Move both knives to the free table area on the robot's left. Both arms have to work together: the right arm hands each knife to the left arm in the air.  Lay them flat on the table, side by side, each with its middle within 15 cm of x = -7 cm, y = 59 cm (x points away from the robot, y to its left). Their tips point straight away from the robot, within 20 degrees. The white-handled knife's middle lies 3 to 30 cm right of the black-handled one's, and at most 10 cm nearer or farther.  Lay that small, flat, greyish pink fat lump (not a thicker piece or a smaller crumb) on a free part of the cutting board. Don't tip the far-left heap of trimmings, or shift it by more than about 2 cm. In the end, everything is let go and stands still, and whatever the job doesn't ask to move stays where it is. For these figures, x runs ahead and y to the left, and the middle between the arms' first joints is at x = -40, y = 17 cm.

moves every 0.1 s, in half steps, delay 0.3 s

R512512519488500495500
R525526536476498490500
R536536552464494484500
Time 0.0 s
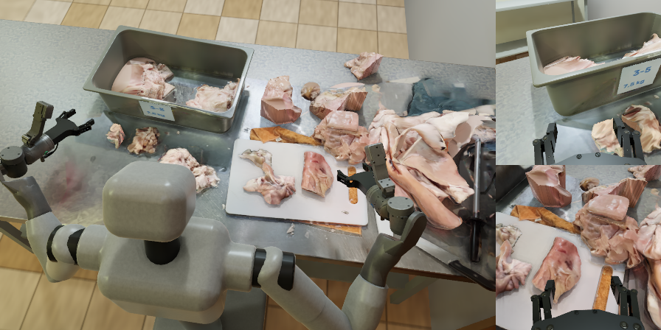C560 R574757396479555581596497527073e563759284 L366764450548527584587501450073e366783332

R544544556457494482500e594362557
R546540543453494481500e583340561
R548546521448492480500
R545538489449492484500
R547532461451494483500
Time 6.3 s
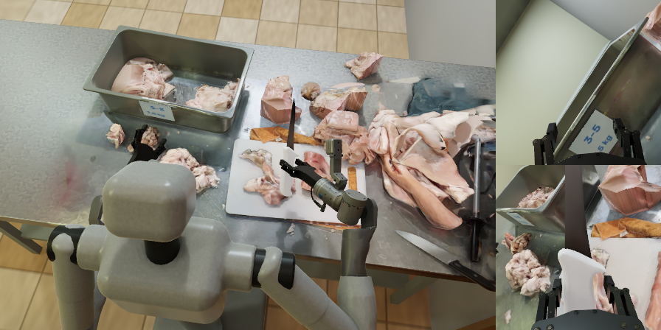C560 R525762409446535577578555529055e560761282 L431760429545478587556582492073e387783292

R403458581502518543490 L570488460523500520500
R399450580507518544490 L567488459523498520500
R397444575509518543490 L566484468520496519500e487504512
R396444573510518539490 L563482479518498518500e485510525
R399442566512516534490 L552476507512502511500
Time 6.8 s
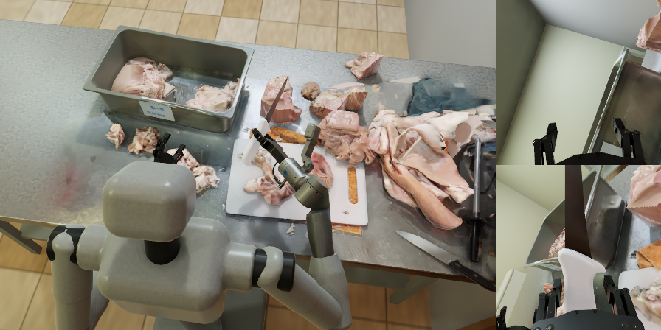C560 R502754431452514587555582517055e548777301 L448755420549468581538591514073e386783292

R401442559515514531490 L535476533
R423456544513510523490 L521480535
R444468529509506516490 L514484527e497516545
R477482515504504507490 L508494514e488508531
R491490505 L506496505
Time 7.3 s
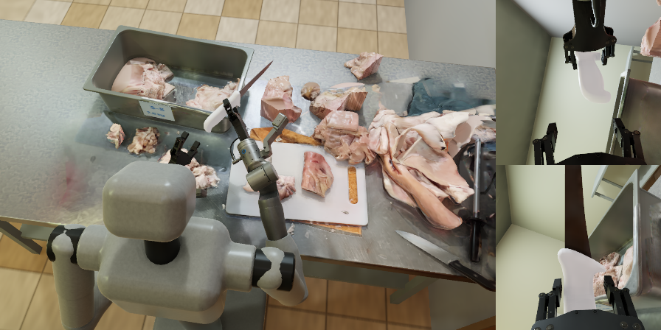C560 R480742446464493593533592520055e527787316 L459751422551465579531593521073e387785298

R502496501 L502502501
R502496501
R502496501
R502496501
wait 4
L510492520
L521486542
L524478551
L524478551503500497500e510514570
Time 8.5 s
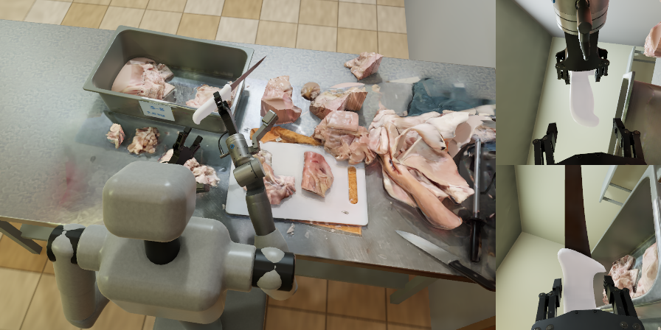C560 R476740448466490594531593521055e522787320 L460750424551465579531593521073e387787304

L519480544e499510567
L519482536
L510490520500500500460
L504494507500500500460
L502498499500500500460
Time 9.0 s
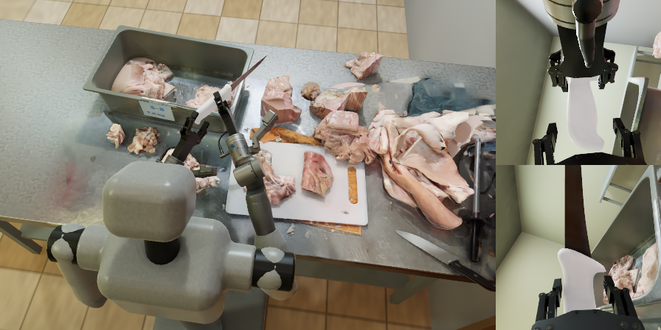C560 R477739448466490594531593521055e522787320 L465746436550464579531592522073e390791317

L500498500500500500460
L500498500500500500460
L500498500500500500460
hold
hold
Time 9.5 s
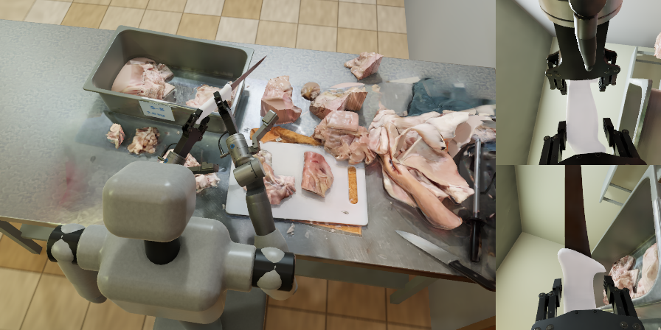C560 R477739448466490594531593521055e522787320 L466745438551464579531593522048e391791320

hold
hold
R500500500500500500518
R500500500500500500518
R500500500500500500516
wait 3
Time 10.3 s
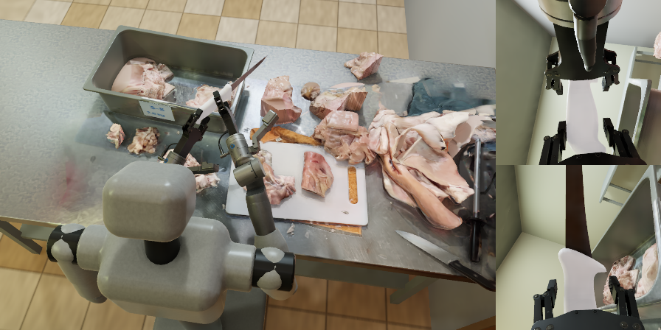C560 R477739448466490594531593521069e522787320 L466745438551465579531593521048e391791320

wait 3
R522502477501498498500 L473506508497500497490
R547504455502498493500 L447512518494502493490
R584520437502494479500 L410528498483506486490
R602532428502490466500 L391536470472510477490e427476430
R618538427503492460500 L382542456469510474490e424464412
R616540426503490460500 L384540453471510473490
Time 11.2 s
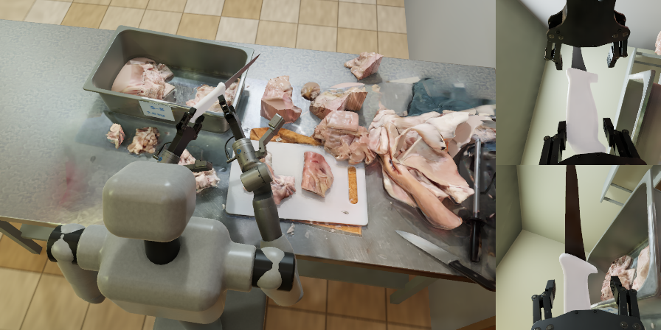C560 R484740440462491592535590524071e530785311 L457747439551465579539591515048e386789315

R616540426501490460500 L383540451471508473490
R616542428500490458500e561428403 L385538449473506473490
R614542426500490458480e542428410 L386536446472504471490
R618544427500492458480 L385536445472504469490
R618542427498492459487 L387532442473500466490
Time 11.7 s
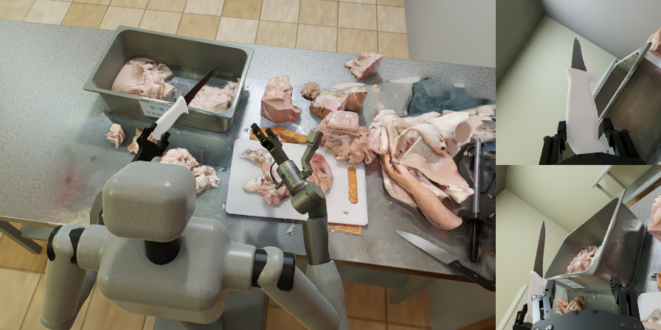C560 R512747421451502587561572533071e552771288 L428754427549471582564576488048e372778295

R618542427498492459500 L387532442473498466490
R618538427498494457500 L390532439471496467490
R618538427498494457500 L388534440470492469490
R618534427498492457500 L390538441468490470490e499406440
R618534427497492455500 L393540442467488472490e507410448
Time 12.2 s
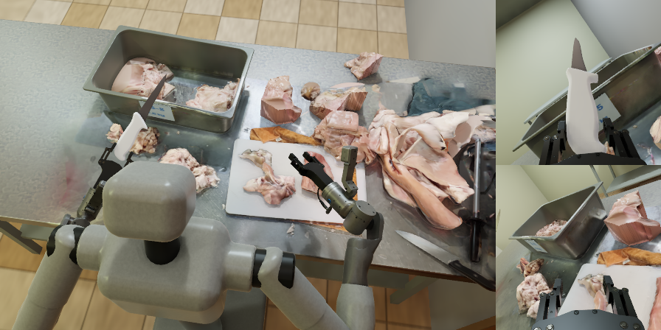C560 R541756403447520582580544541053e559755271 L398761413540476589585545474048e365759276

R618530427496494453500 L390546447463484475490
R616530426497494455500e502464479 L392552453459484481490
R616528426494496454500 L399562461455486488490e517448474
R616526428494496452500 L403568468454488493490e520476484
R616522428493496450500 L402566479455490497490
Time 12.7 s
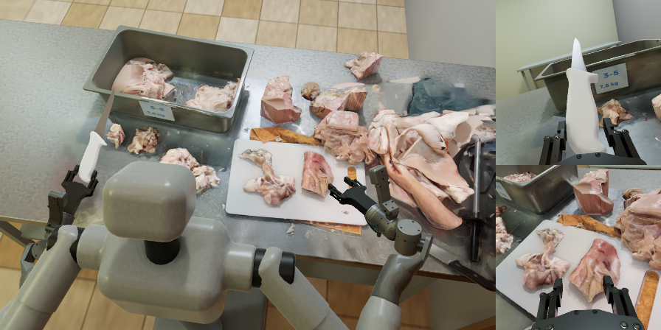C560 R570764384453542578587509548053e561743263 L371770400524496597597512477048e364738265

R617522430491498450500e506446484 L409572488452494500490
R615520432488498452500e509442487 L440574495467498501490e484530515
R614526428481500451500 L468574499482500503490e508566512
R615524432478500454500 L485556505
R616522434475500457500 L497544503
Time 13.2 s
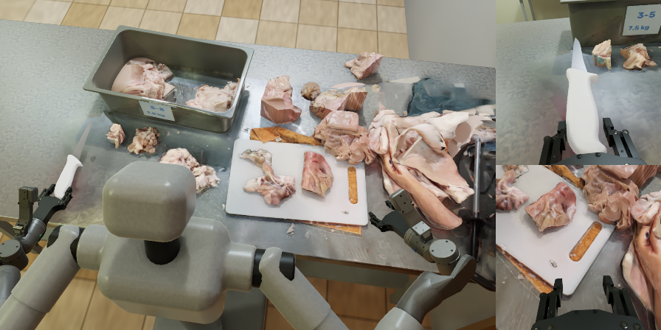C560 R599771366475564573581473552053e562734260 L350790394518534592598501481048e362732264

R617524438471500465500 L501524502e512534505
R617526438470500469500 L501508502e517530501
R618530440468496476500 L497498503502500499520
R618532440468496483500 L498500501502500499520
R613534443469496486500e550490575 L498500499500500500518
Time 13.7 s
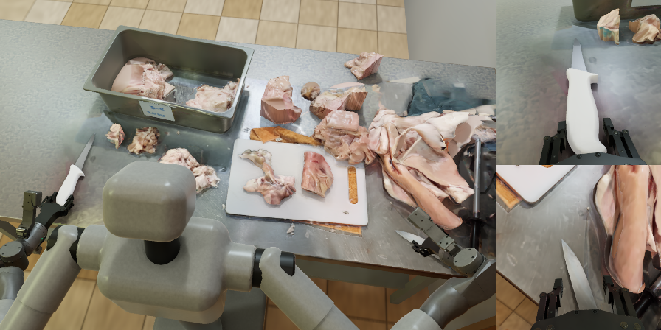C560 R630778348502584555568459561053e567726264 L348799395517536592598500482048e364741265

R608536443469494488500e549494588
R581526463479496494500 L502484506e512514498
R557518475484498496500 L502466512e512514498
R528510488491498498500 L502442522
R510504497 L503436524
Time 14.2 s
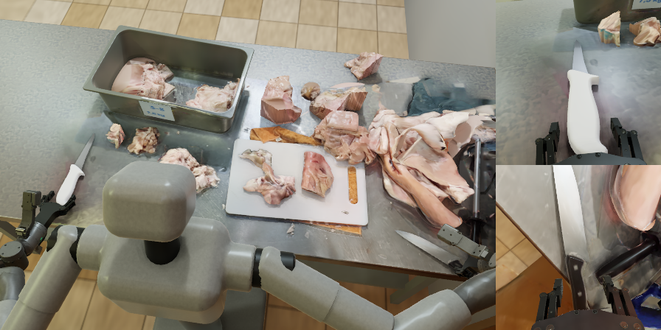C560 R656785334511594532560468574053e576722279 L348798395517537591598500481067e365743265

L503448518
L502462512e503510503
Re499508496 L502482506e505514503
Re499508496 L501490504
hold
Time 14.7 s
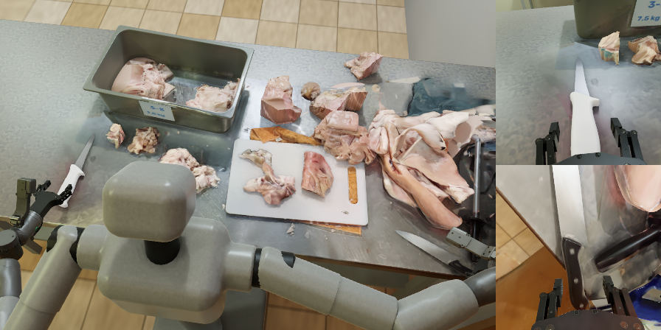C560 R660787332511595529559470575053e579720285 L348786399517536592598500481067e366744265

hold
hold
hold
hold
R492520502493500504493
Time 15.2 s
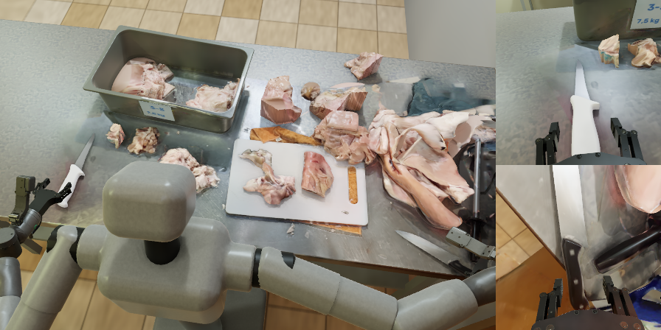C560 R660787332511595529559470575053e579721286 L348785400517536592598500482067e366745265

R485538506488500508493
R484542511486498510495
R488542508486498510500
R494530502489498505500
R501518496494500500500
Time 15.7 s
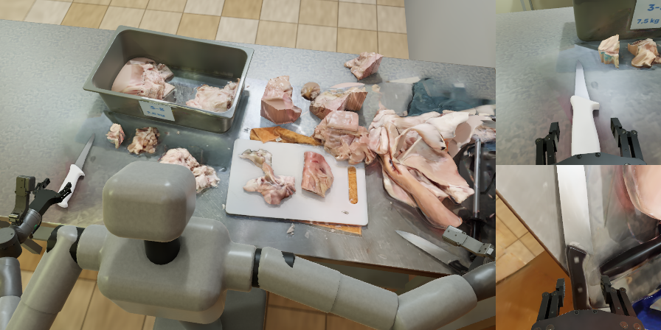C560 R658792334506597524560477577046e580720289 L348785400517535592598500482067e366745265

R502514499
R501516502
R500516500
R502514499
R502512501
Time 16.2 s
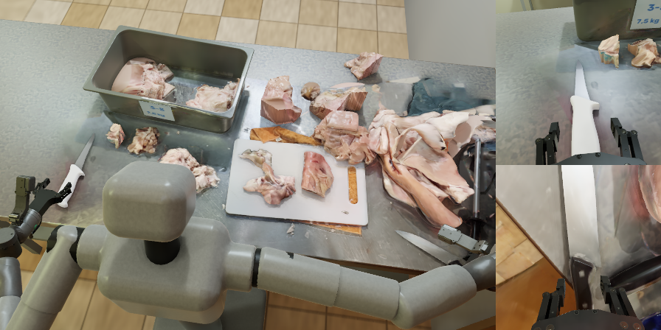C560 R657798335504598520560482578046e582718295 L348785400517535592598500482067e366745265

R502512499
R499508498498498501460
R499504498498500501460
R500502500500500500465
R500502500500500500465
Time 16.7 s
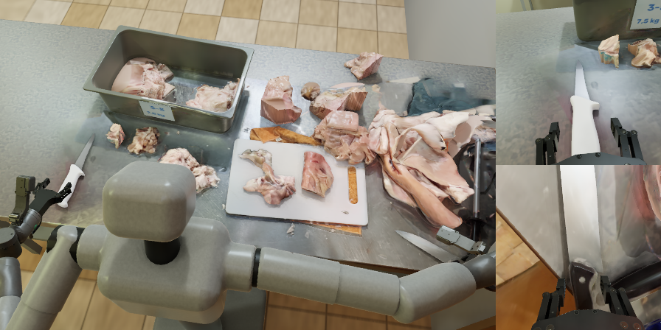C560 R658800335504598520560482578041e582718297 L348785400517535592598500482067e366745265

R499502498500500500465
hold
hold
hold
hold
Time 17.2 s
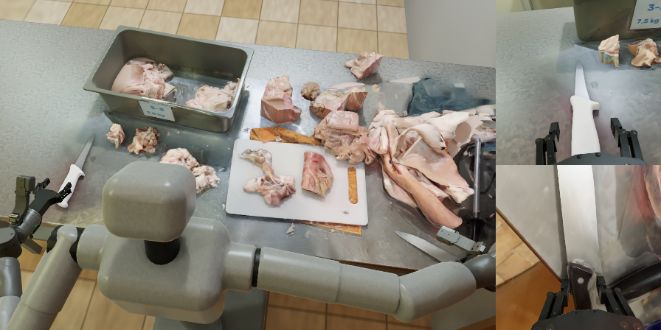C560 R658800335504598520560482578036e582718296 L348785400517535592598500482067e367745265

R496470493505500496490 L512496507505502503489
R492438488510500493490 L525492513512504505489
R460422535533508492490 L544488520518508505492
R427426570542510494490 L553486524521508506500
R405436579543510498490 L562482525523510508500
R399444582542512500490 L566480526526510509500
R398448585539510505490e449522434 L569480527526510511500
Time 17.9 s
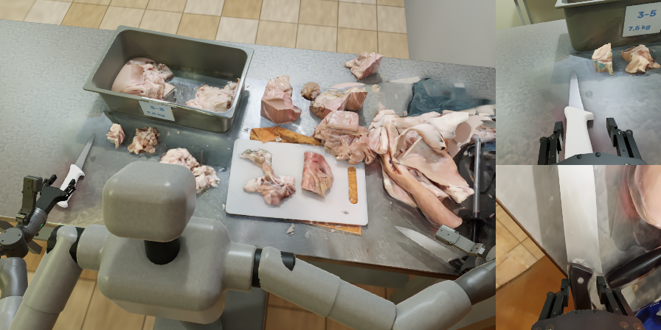C560 R650789338509594533563469571036e576724279 L355783403520526594597508478056e368749266

R397448583538510508490e455516447 L573480526526510511500
R400452576532510509490 L572480524526510511500e525542515
R398454577531510512490 L572480524526510511500e528544517
R397452583530508516490 L571476522526508511500
R395452582527506521490 L573478520525508513500
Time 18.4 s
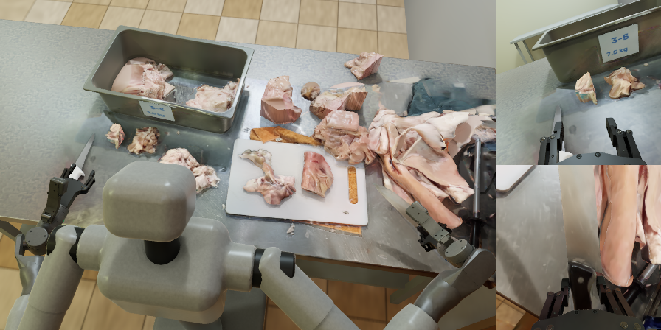C560 R625776358510579561572452550036e564732262 L372778410527507596593526472056e373756269

R397452583524506526490e495522504 L575478519525506513500
R397452583523504529490e502524512 L577476519525506513500
R397456581518502532490 L578476516525506513500
R396452583517502535490 L575476515524506516500
R396452583516500539490 L576478511524506516500e512524519
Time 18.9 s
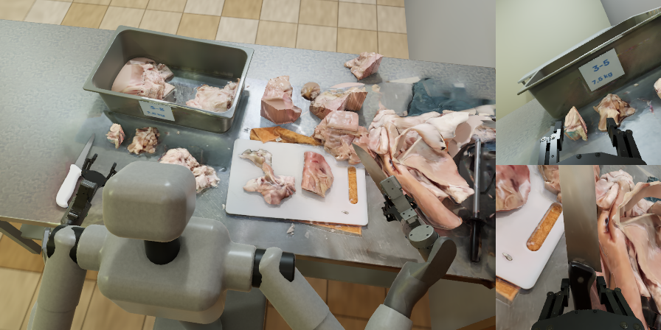C560 R599765379501564577585459533036e560739261 L391772415533490594585545474056e378765273

R393454582513496542490 L576476511524504516500e508522521
R394456580509496545490 L579480508522504516500
R394458580508496548490 L579476506522502518500
R395460575504494549490 L578476504520500519500
R396462571502492549490 L578476502520500517500e495514518
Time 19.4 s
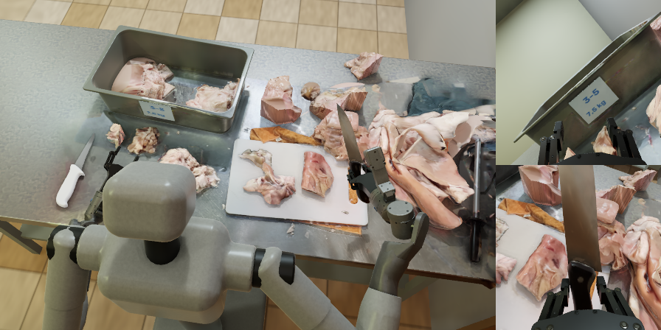C560 R573755399479551584596492529036e565746271 L410767418540478589575564483056e383772278

R399464568502494548490 L577474500520500519500e483510520
R399468566500496548490 L584478494519502521500
R392468566498496549490 L579476493518498520500
R388470565497496551490e507518567 L577476494518496520500e497512518
R383472562496498549490e504514563 L574476490518494520500e484512522
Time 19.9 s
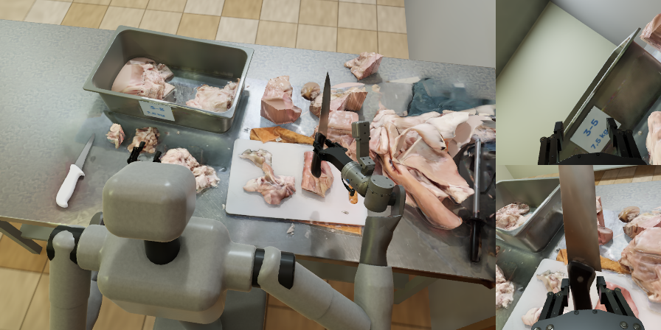C560 R546747417457535583588535531036e569754288 L429762418544471585559580497056e386776282

R382480558492502544490 L580478487517496522500
R372478555492504544490 L579478485515494521500
R367474552492504542490 L575476484516492520500e500514521
R364476549492506538490 L566474497513494515500e492520538
R364476547491510534490 L562478511508498512500
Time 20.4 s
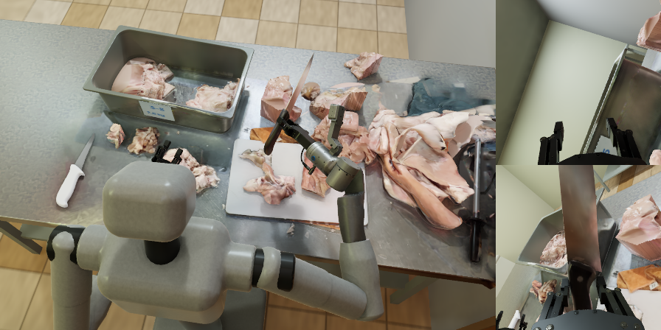C560 R518743433447519583565571525036e566762306 L447757416545468583540591514056e388780287

R365478543490512530490 L543480527504498507500
R368476540491514526490 L527482536e501526558
R397478527495510518490 L517486530e484522557
R423482515497504511490 L516490520
R467490510497502505490 L511498509
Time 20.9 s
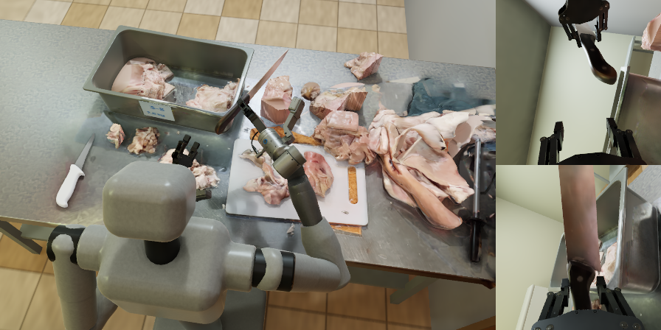C560 R488741446455515588545589508036e552774325 L458751421543466583531593521056e390784295

R486490502 L505502503
R500492500e490504501 L504504499
R500494500e490504501 L504502499
R500494500
R500496500
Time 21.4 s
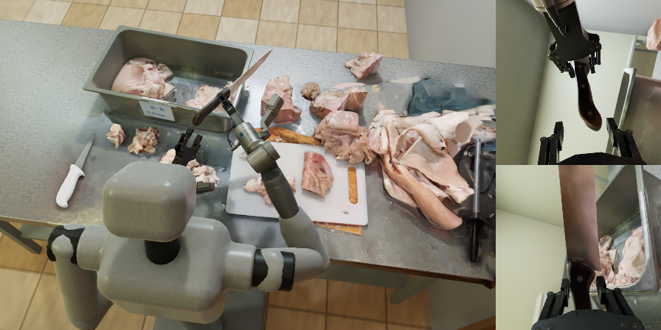C560 R478739448455515588541591506036e543777333 L460750424544466583530593522056e389787301

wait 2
L511496522
L519490544
L522482554e510520574
L520480554e501516579
L520482546
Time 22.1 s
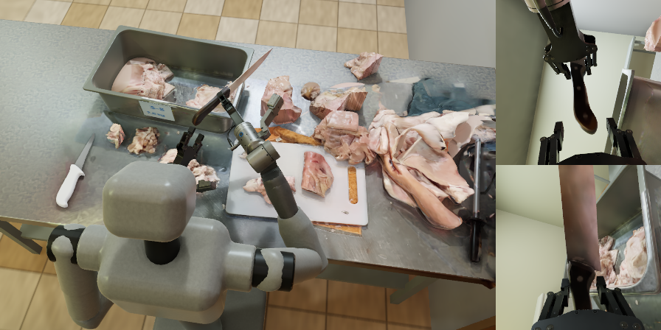C560 R478738448456514588541591506036e542778333 L463750428545467583530593521056e391788306

L516482539
L509490522500500500460
L500494508500500500460e491500517
L498500501500500500460e486500510
L498500501500498500465
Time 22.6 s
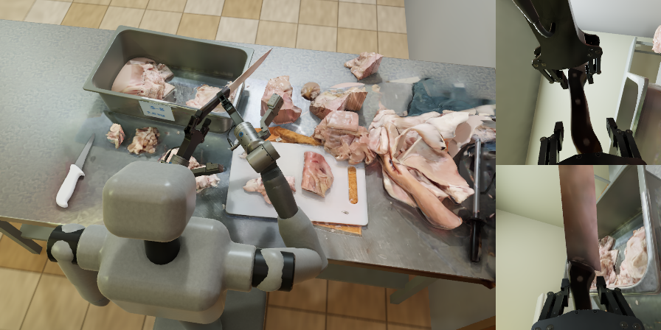C560 R478738448456514588541591506036e542778333 L467746438545466583531593521044e393791318

L498500501500498500465
L498500501500500500465
hold
hold
hold
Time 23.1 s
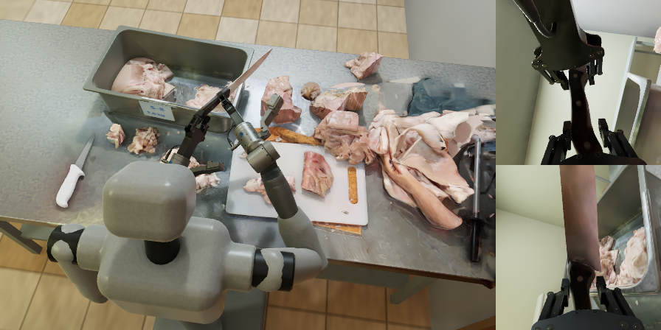C560 R478738448456514588541591506036e541778333 L467746438545466583531593521036e393791320

hold
R500500500500500500521
R500500500500500500521
R500500500500500500519
R500500500500502500505
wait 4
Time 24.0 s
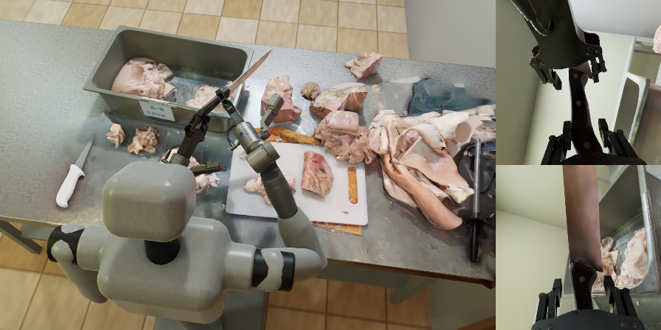C560 R479738448456513589540591506055e542778332 L467746438545467583531593521036e391791319

hold
R510502478501496498500 L471504509499500498490
R520504456503494495500 L443510519496502495490
R496514445506484486500 L406520499490504486490
R461522441510472478500 L386526474484506480490
R448528438513468475500 L377534459481506479490e418464416
R448532438513468473500 L377532458480504477490e422454415
R446534439511466474500 L380532454479504477490
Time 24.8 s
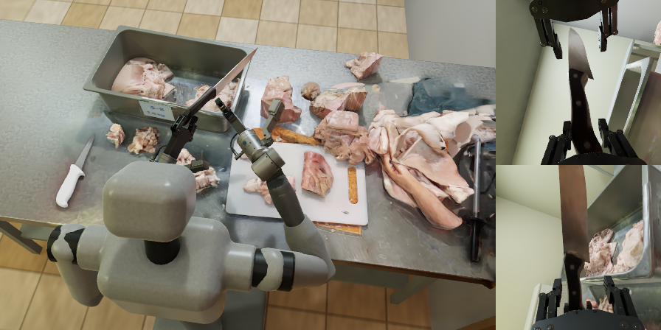C560 R476740437446514583547587516055e548776326 L451750437545468584542590512036e383788313

R449530442511466474500 L381532452479504477490
R454528445513466473506 L381532450480504477490
R455526447513466473505e515486508 L381534450478504475490
R457526448513468473500e510488514 L380534448476502476490
R458524452513468473500 L383532445476500476490
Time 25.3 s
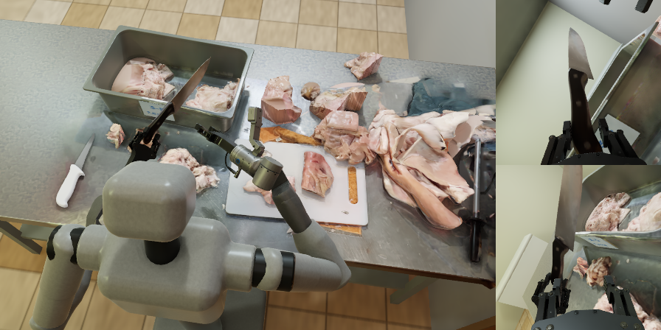C560 R462747422427520565557571542057e555772323 L420757426542473587563578494036e368774292

R461526453513466473500 L385532443476500476490
R463524455513468473500 L387534442474500474490
R468526457513468473500 L384538441472498475490e489408449
R468524457513466473500 L386536440472496475490e495410456
R472526462512468471500 L384536439469492474490
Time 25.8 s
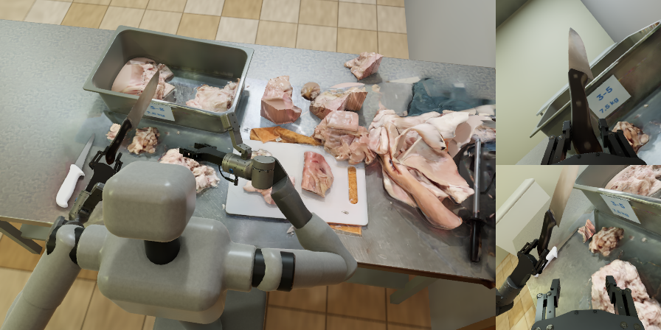C560 R451755409417533545555551566060e559767329 L390764413537481591581554479036e360753275

R470524463513468473500e518446559 L386538438467492474490
R470522463513466473500e517438564 L387542442462492478490e511434474
R480526468514468469500 L384544447460490479490e524456474
R480524468512468471500 L377540459461484480490
R478522469513466473500e496438562 L381548471456484486490
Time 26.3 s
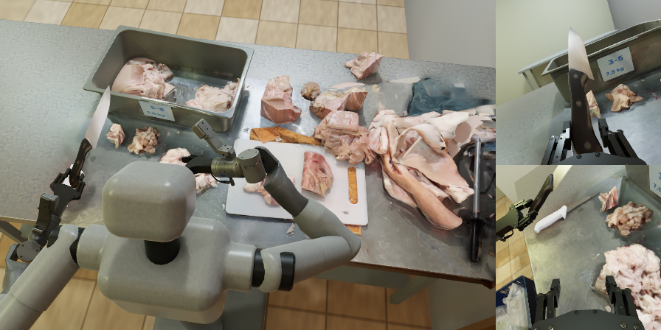C560 R443762398416549523542531585060e560758341 L363773398530500595593524471036e357732267

R483524472512468471500e494424564 L386554490454486493490e481496514
R486524475514468471500 L387558507453488497490e472524525
R486524475512468471500 L416552519473492500490
R489524476512468471500 L451558519486498502490
R492522479512468471500e471404557 L481560508492498500490e500562515
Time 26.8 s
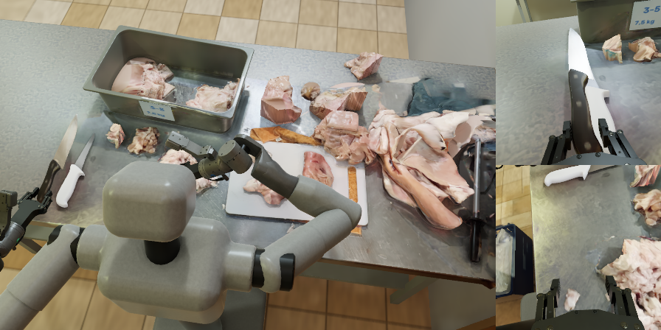C560 R439769389427568506520513597060e558743356 L333787392518536591598501480036e356727267

R494524481512468471500e466394554 L494550502e520572503
R500524487516468468500 L499520504
R500524487514468469500 L499506502
R501522489514468471500 L499504496499500498520
R503524491514468471500e435406528 L499504496499500498520e516530497
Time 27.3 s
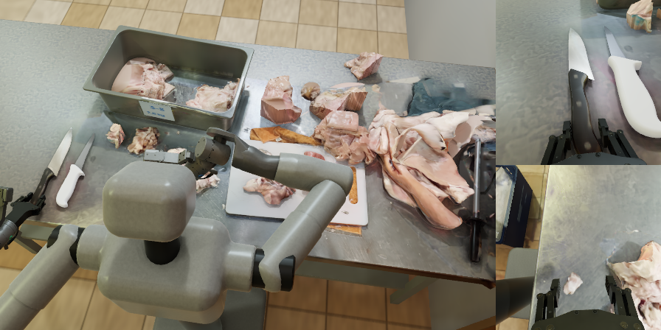C560 R437776383447584495493501600060e550723369 L327798395516542589598501481036e354737271

R506524492514468469500e429406521 L499504496499500498518e520534496
R510524497514468469500 L497496503
R510522497514470469500 L500476506
R511524497514470469500 L502454512
R512522498512470471500 L504428520e510510497
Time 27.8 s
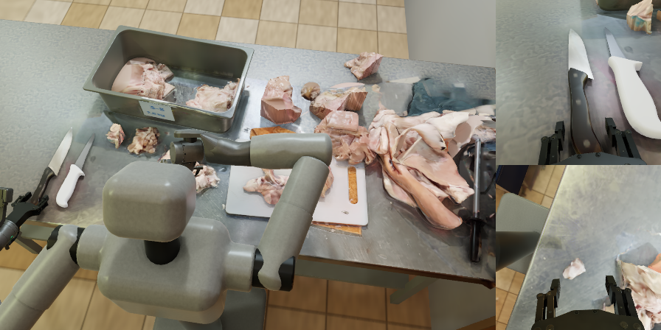C560 R438782379472596493464496593060e534704376 L327799395517541589598500481054e355741271

R515520502511472474500 L504418522e510518499
R513514502509480481500 L503426518
R509510502508486485500 L502448512
R505504503504494493500 L501476504
L500492500e506516500
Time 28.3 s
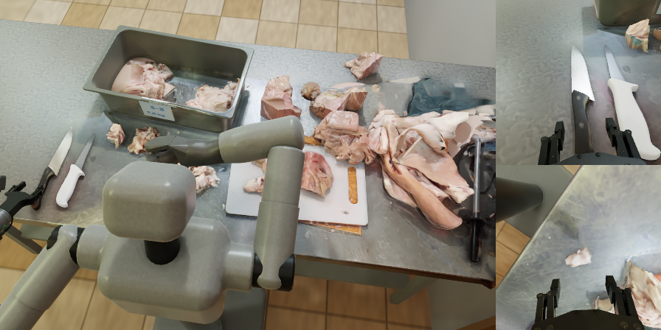C560 R441788378496600499442499581060e518692377 L327783399517542589598500481054e355741271

Le508518500
hold
L499500496
L499500496
hold
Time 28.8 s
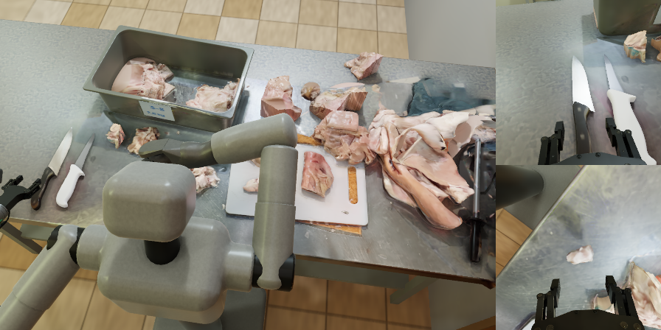C560 R441788379500600500439500579060e515690377 L328780400517542589598500481054e355741271

hold
hold
hold
hold
R494520493
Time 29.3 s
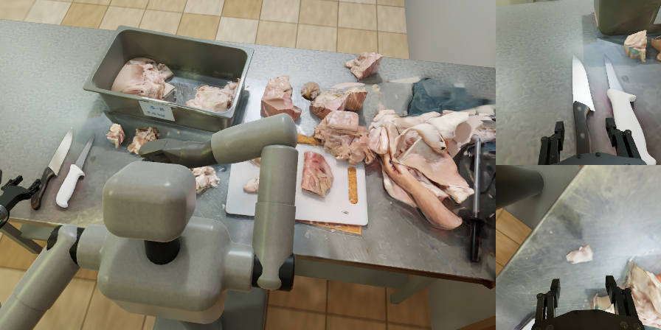C560 R441788379500600500439499580060e514691377 L327780400517542589598500481054e356742271

R490540486
R493552483
R497554489
R498546492
R498538494e497542511
R499522496e500530508
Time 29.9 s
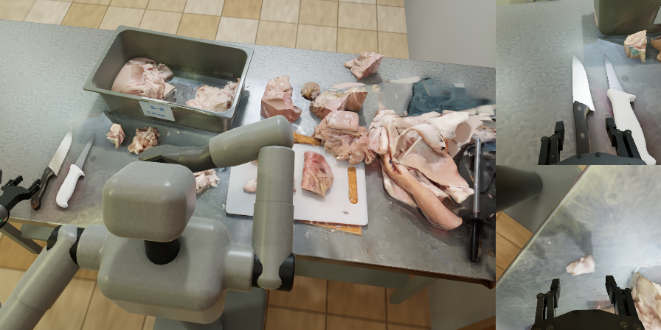C560 R440797378499600501440499580060e513696379 L327780400517542589598500481054e356742271

R498508492
R497500497
R497500497
R497500497
R498498499
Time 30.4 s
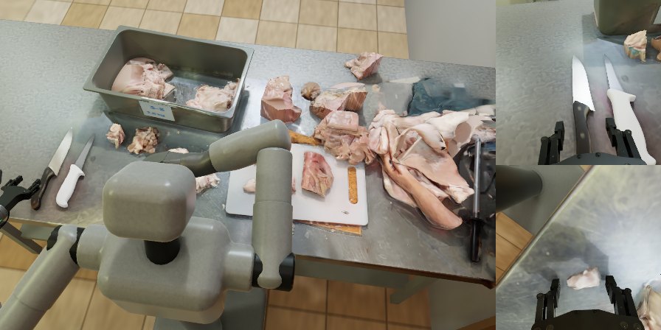C560 R440802377500600500439500580060e512701380 L327780400517542589598500481054e356742271

R498498499
R498502499
R500506500
R500508500
R500510500
R500510500
R502510499
R500500500
hold
R500498500
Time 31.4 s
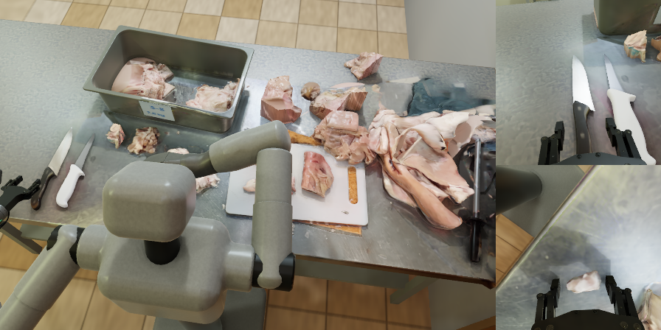C560 R440802377499600500440500580060e512702380 L327780400517542589598500481054e356742271

hold
R500502500
R500504500
R500504500500500500460
R502504499500500500460
R502504499500500500460
R502504499500500500461
R504504499500500500461
R504504499500500500461
R502494499
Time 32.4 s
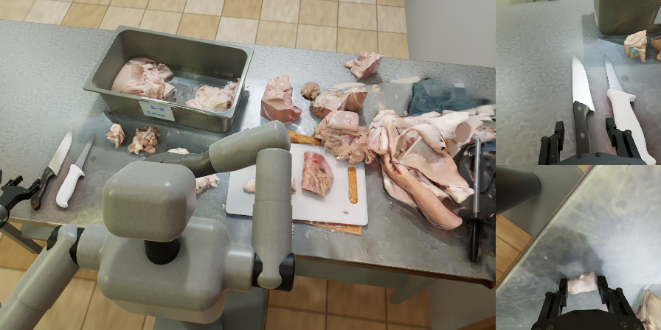C560 R439802377499600501440499580039e512702380 L327780400517542589598500481054e356742271

R502484499
R502464499
R501452502
R499468502
R501488502e504502501
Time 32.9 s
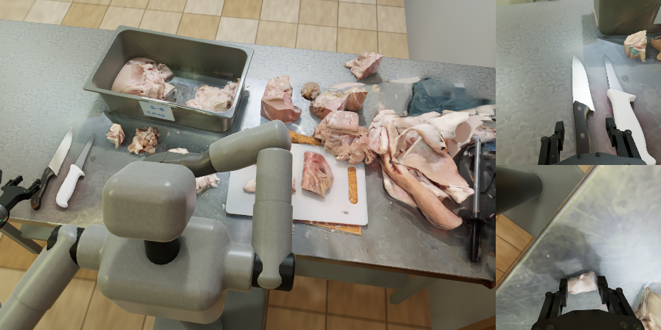C560 R440799376499600500440500580039e513701380 L327780400517542589598500481054e356742271

R502498499
hold
hold
hold
R525486507
